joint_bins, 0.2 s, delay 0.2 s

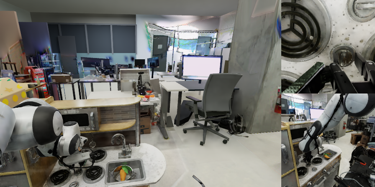R joints 10 71 -4 -73 9 149 -20, 723 92 33, 8 3 -100, -37 93 0, 30. Camera -30 -242 744, 96 -8 -28, -9 -100 0

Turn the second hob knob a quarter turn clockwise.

128 128 128 128 128 128 128 91
